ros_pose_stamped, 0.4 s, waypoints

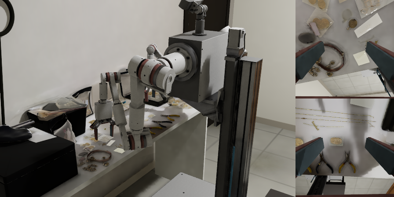R 453 -253 100, 1 0 -100, 7 -100 0, 76. L 377 259 58, -2 7 -100, -36 -93 -6, 78. Camera -754 1447 865, 55 -76 -34, -81 -58 0
right_pose: {position: {x: 0.4526, y: -0.2527, z: 0.1000}, orientation: {x: 0.999, y: 0.037, z: 0.004, w: 0.002}}
right_gripper: {position: 0.0763}
left_pose: {position: {x: 0.3773, y: 0.2589, z: 0.0578}, orientation: {x: -0.983, y: 0.183, z: 0.017, w: 0.032}}
left_gripper: {position: 0.0782}

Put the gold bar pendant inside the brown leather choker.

right_pose: {position: {x: 0.4505, y: -0.2526, z: 0.0974}, orientation: {x: 0.999, y: 0.038, z: -0.001, w: 0.005}}
right_gripper: {position: 0.0782}
left_pose: {position: {x: 0.3220, y: 0.1961, z: 0.0284}, orientation: {x: -0.970, y: 0.244, z: 0.009, w: 0.004}}
